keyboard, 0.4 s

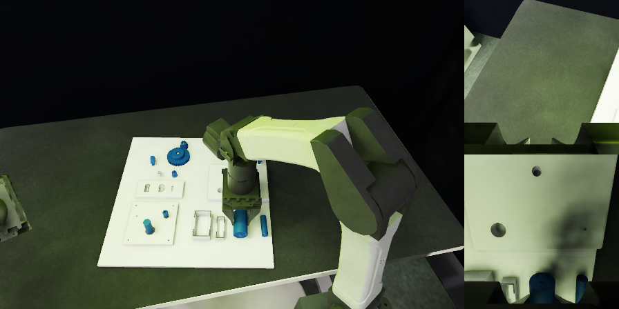R 21 669 371, 0 100 6, 100 0 -1, 30. L -391 545 283, -32 76 57, 87 0 49, 29. Camera 703, 0 76 65, 100 0 0

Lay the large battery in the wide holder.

R> a6 r19 s2 k1 x30
